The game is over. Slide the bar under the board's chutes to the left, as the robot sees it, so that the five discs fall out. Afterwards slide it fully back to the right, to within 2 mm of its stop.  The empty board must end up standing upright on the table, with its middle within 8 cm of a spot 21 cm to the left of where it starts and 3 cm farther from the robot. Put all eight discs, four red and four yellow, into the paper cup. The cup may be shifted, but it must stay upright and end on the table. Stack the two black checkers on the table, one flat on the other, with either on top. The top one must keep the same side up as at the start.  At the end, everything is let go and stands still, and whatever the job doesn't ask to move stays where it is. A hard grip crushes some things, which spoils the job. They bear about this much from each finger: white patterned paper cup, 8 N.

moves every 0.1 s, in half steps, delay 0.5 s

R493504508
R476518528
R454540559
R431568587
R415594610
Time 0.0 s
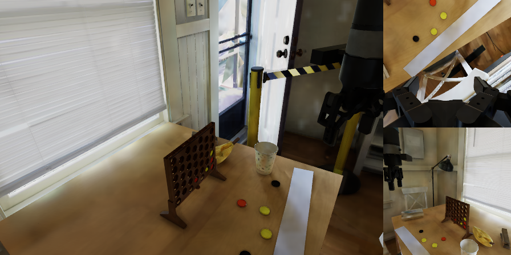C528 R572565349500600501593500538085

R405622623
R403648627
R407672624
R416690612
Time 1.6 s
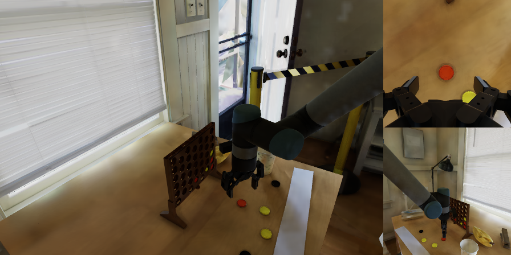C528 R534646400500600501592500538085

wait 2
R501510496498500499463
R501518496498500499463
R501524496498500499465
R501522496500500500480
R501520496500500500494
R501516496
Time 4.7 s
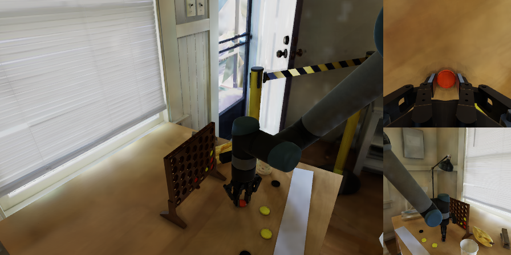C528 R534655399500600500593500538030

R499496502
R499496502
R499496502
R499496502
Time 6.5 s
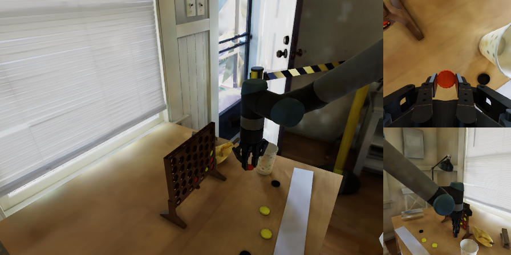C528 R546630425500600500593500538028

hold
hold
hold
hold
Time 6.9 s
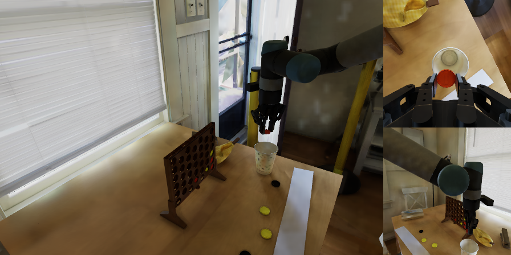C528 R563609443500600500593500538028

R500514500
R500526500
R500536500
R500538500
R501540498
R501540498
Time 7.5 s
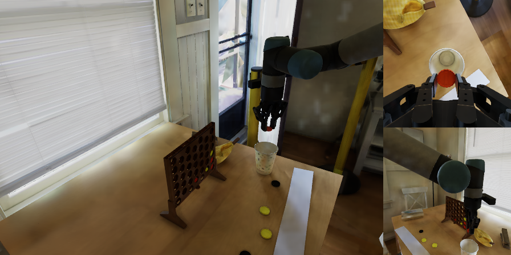C528 R564608443500600500593500538028

R501540496
R501538498
R501538498
R501538498
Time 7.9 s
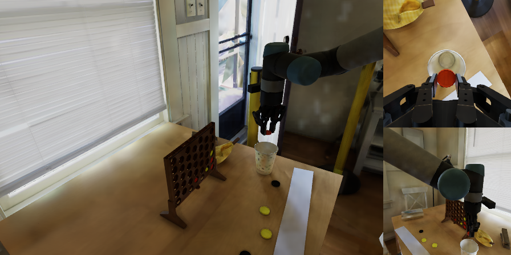C528 R564613444500600500593500538028

R501540496
R501542496
R501542496
R501540498
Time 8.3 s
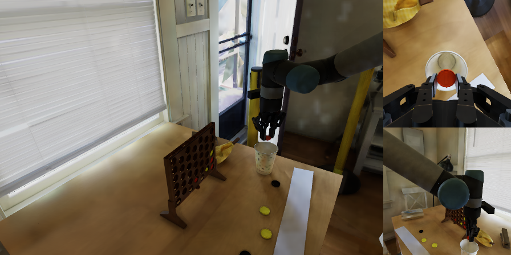C528 R564619444500600500593500538028

R501540496
R501538498
R501534496
R501528496
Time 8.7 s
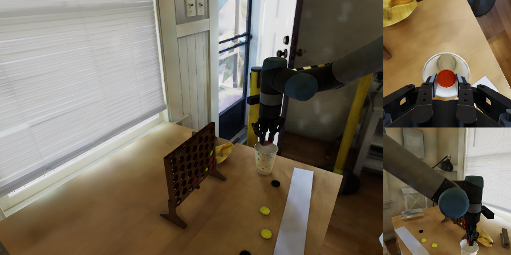C528 R564625444500600500593500538028

R501520496500500500514
R501514496500500500507
R501508496498500499507
R501506496
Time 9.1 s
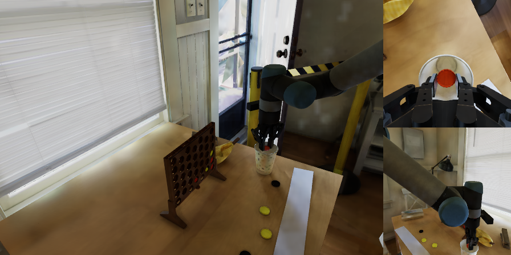C528 R564630444500600500593500538028

R501494496
R501482498
R500470500
R499466502
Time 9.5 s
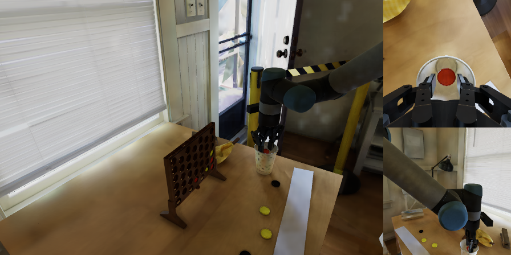C528 R564633444500600501593500538035

R499464502
R500464500
R499462502
R499466502
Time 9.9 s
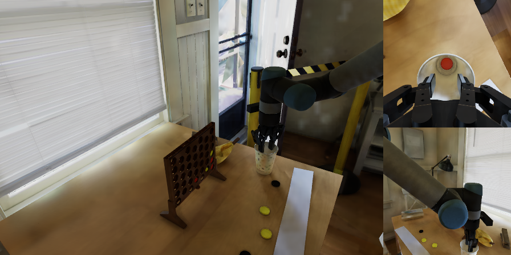C528 R564631443500600500593500538035

R499466504
R499466502
R499462502
R499460502
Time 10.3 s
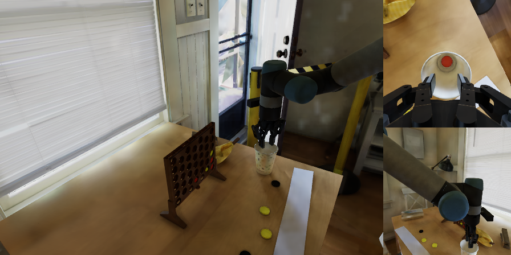C528 R564626443500600499593500538035

R499460502
R499460502
R499462502
R499466502
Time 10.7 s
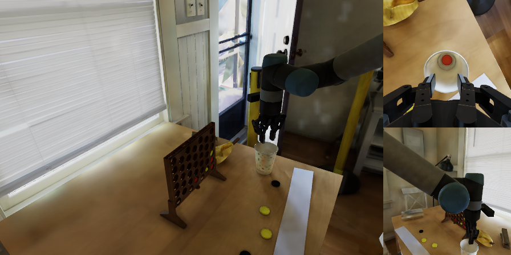C528 R564620443500600499593500538035

R499468502502500501512
R499466502502500501512
R499474502502500501512
R499484502
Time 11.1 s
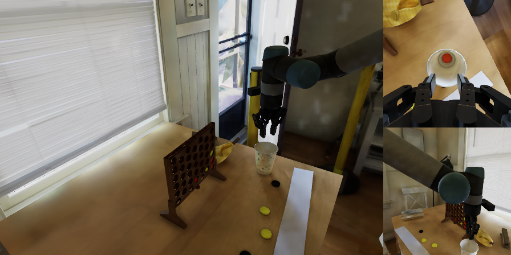C528 R564614443500600499593500538035

R499494502
R500494500
R500494500
hold
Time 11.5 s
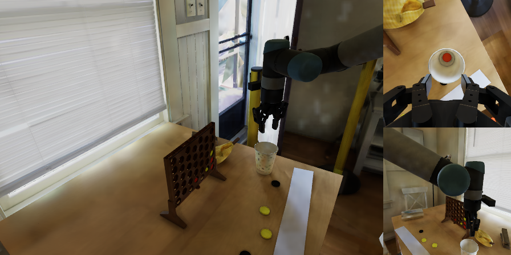C528 R564609443500600500593500538047

hold
hold
R493514489
R473554458
R450604411
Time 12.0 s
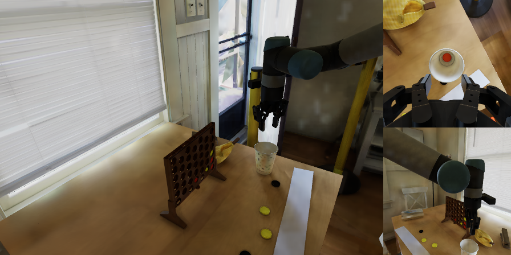C528 R564608443500600500593500538048

R437648361
R440666324
R455662303
R475640306
R492608332
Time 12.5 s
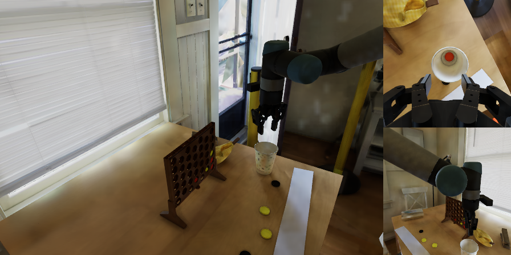C528 R561613439500600501593500538048

R502568387
R505534445
R503514482
R502508494
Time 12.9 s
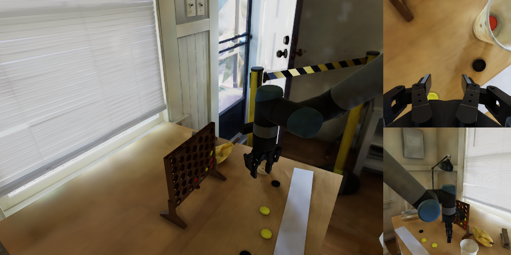C528 R551640409500600501593500538048

R502506494
R502506494
R501504496
hold
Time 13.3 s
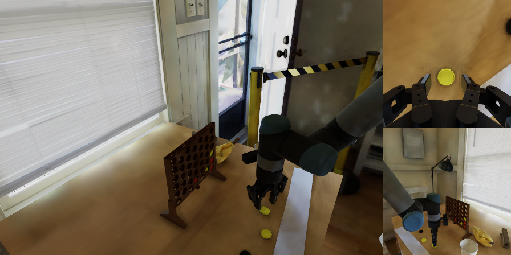C528 R551651391500600501593500538048

hold
hold
R500506500
R500510500
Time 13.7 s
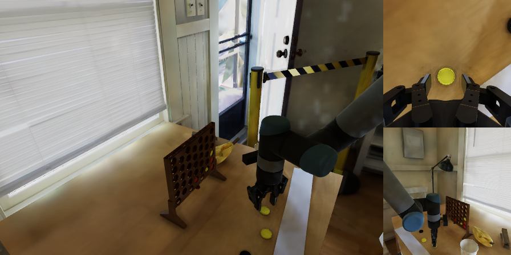C528 R551651391500600500593500538048

R500512500
R500512500
R500510500
R500508500
R500506500
R500508500
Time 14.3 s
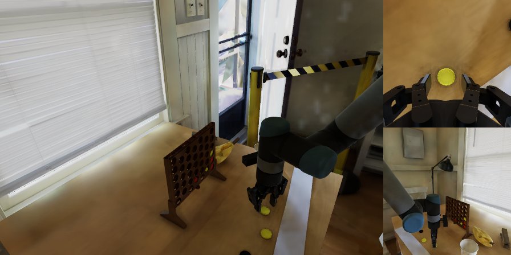C528 R551653391500600500593500538048

R500506500
hold
hold
hold
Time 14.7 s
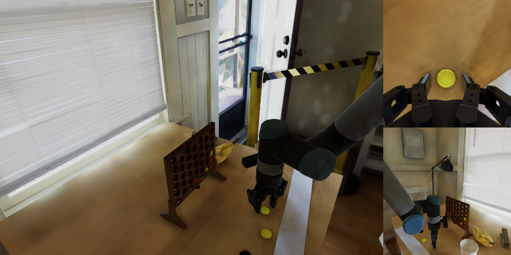C528 R551654391500600500593500538048

hold
R500500500500500500460
R500500500500500500460
R500498500500500500460
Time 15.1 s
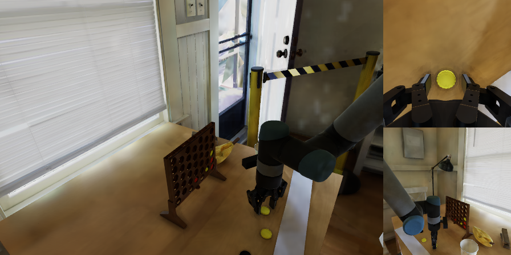C528 R551655391500600500593500538048

R500498500500500500468
R500486500500500500472
R500478500500500500472
R500478500500500500472
R497488501
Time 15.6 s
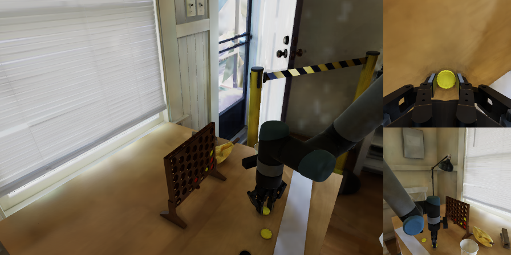C528 R551655391500600500593500538030

R497494503
R496496505
R497496503
R497496503
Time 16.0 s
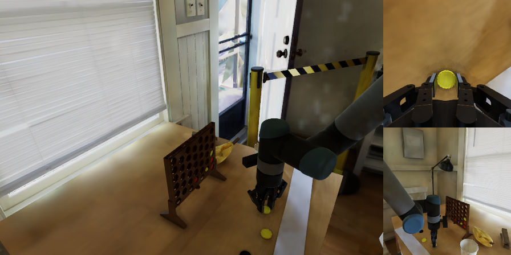C528 R551653390500600500593500538028

R499496504
R499498502
hold
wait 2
R500492515
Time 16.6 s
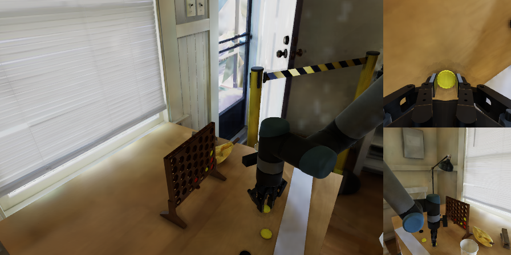C528 R551652390500600500593500538028

R498470552
R499440602
R506406647
R521378672
R538356680
R552346667
R558352642
R557376606
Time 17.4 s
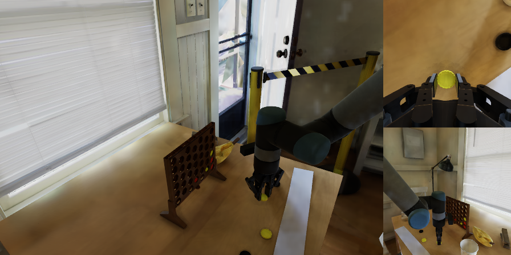C528 R551646402500600500592500538028

R540418565
R520462529
R506490508
hold
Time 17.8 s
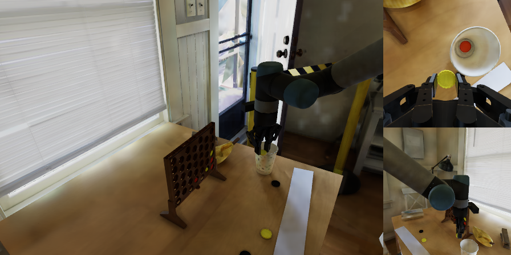C528 R557620432500600500592500538028

hold
hold
R501512503
R500524500
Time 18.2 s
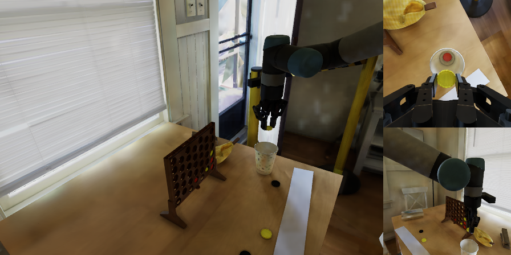C528 R564607443500600500592500538028

R500534500
R501538498
R501540498
R501536498
R501536498
R501538496
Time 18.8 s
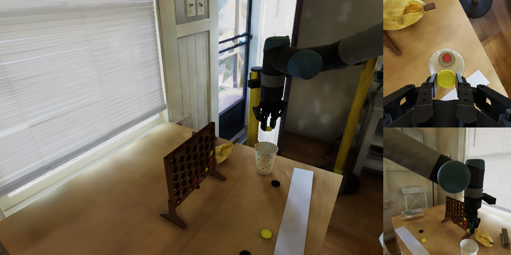C528 R564609444500600501593500538028

R501542496
R501542496
R501542496
R501538496
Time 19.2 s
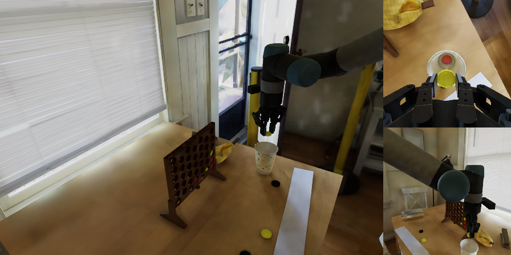C528 R564614444500600501593500538028

R501538496
R501538496
R502542494
R501542496
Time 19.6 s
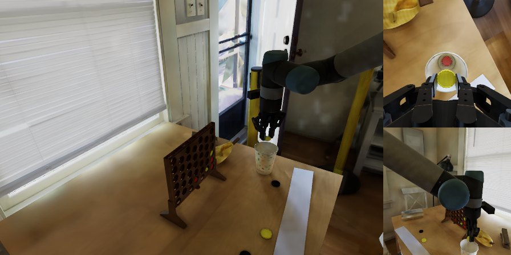C528 R564619444500600501593500538028

R501544496
R501538496
R502532494
R502526494
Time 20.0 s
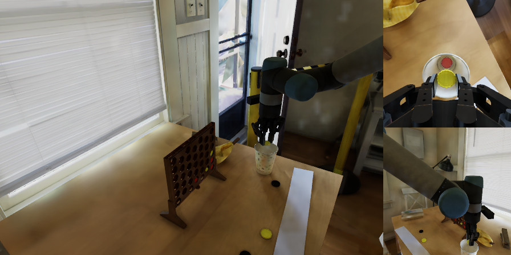C528 R564625444500600501593500538028

R501522496498500499514
R501518496498500499507
R501512496498500499507
R501508496
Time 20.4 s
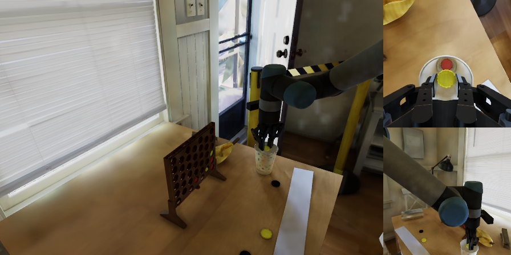C528 R564630444500600501593500538028

R501494496
R501482496
R501472496
R501470498
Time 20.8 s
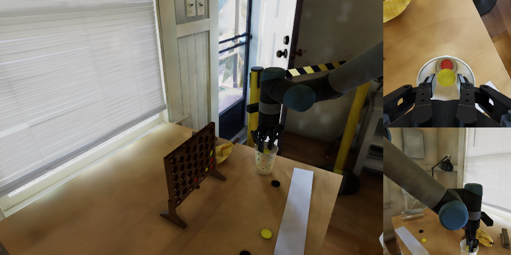C528 R564632444500600501593500538035

R500468500
R500478500
R500478500
R500476500
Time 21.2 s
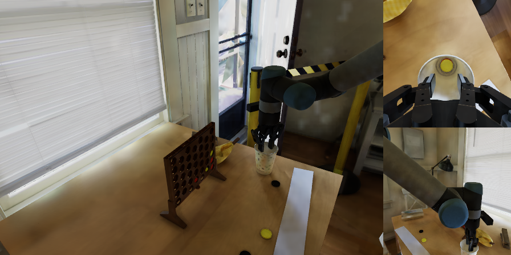C528 R564630444500600500593500538035

R500466500
R500466500
R500466500
R499478502
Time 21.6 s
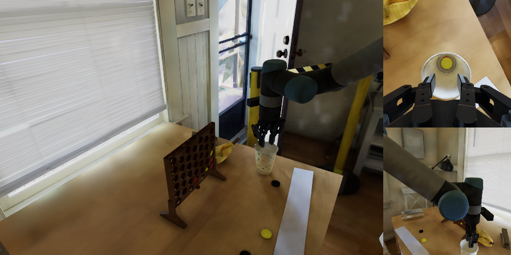C528 R564626444500600500593500538035

R499478502500500500512
R500474500500500500512
R500478500500500500512
R500490500
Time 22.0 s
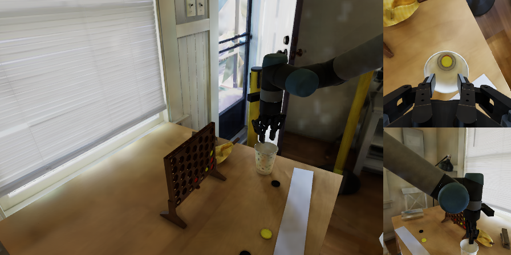C528 R564620443500600500593500538035

hold
hold
hold
R488514484500498500500
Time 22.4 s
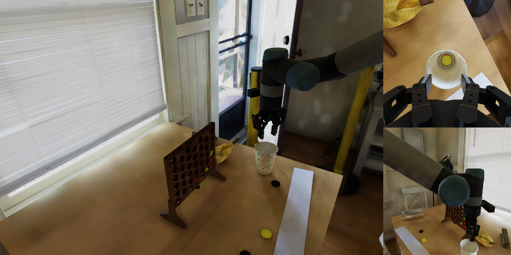C528 R564616444500600500593500538047

R458546434500490500500
R424590363500480500500
R404624292500470500500
R413636244500466500500
R449586322500476500500
R473578320500478500500
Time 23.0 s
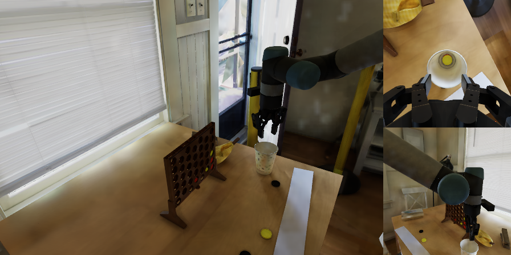C528 R563617442500600500592500539048

R489570316500478500500
R498584275498472499500
R506548353500482500500
R507522431500490500500
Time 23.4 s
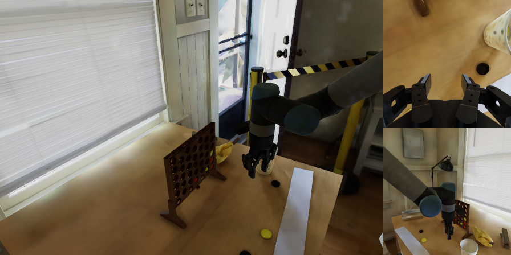C528 R548637407500600500584500554048

R502504480
R501500496
hold
hold
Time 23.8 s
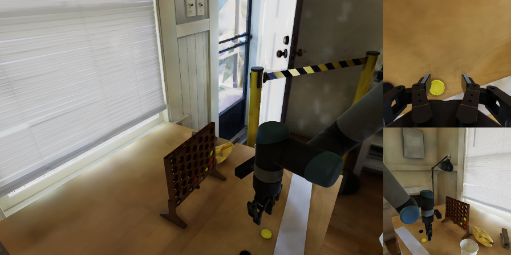C528 R546650374500600500576500565048

hold
hold
R501506498
R501510498
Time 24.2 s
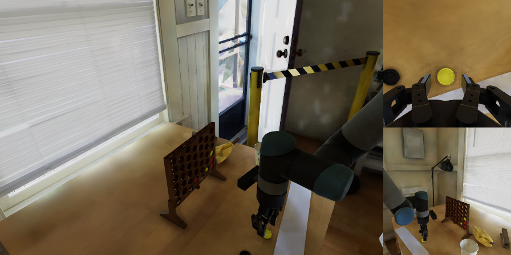C528 R546651369500600500574500567048

R501514498
R501514498
R501514498
R501512498
R501512498
R501512496
R501510496
R501508496
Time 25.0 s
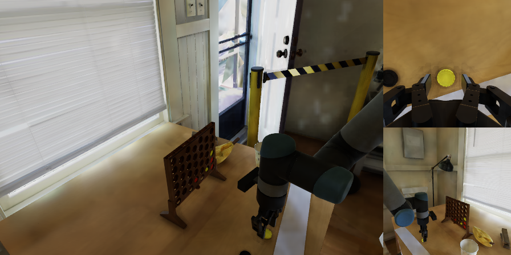C528 R546653369500600501574500567048

R501506498
R501504498
R501504498
R501504498498500499460
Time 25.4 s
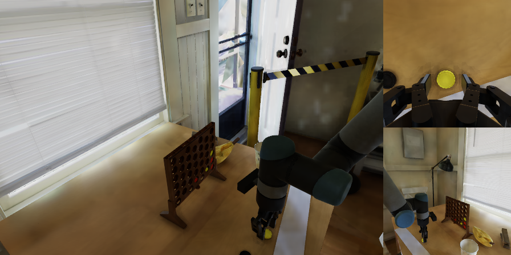C528 R546654369500600501574500567048

R501502498498500499460
R500500500500500500460
R499498502500500500468
R499488502500500500472
R500480500500500500472
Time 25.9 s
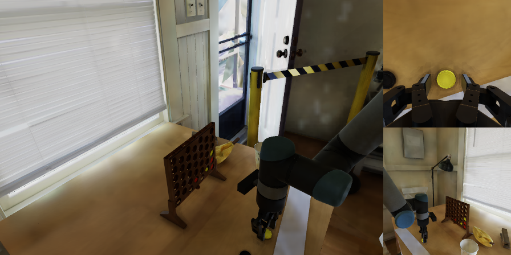C528 R546655369500600500574500567047

R499480502500502500472
R499490502
hold
hold
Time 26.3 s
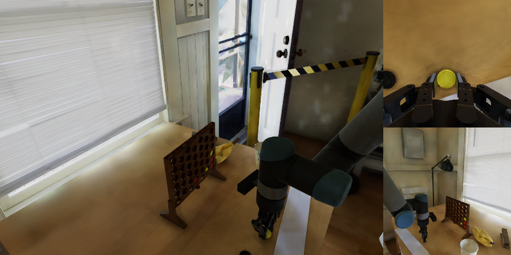C528 R546655369500600500574500567028

hold
hold
R497490524
R491470581
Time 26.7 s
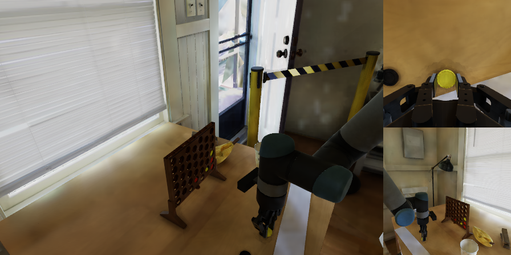C528 R546653368500600499574500567028

R491440663
R506408733
R534380771
R533416680
R553408672
R574402666
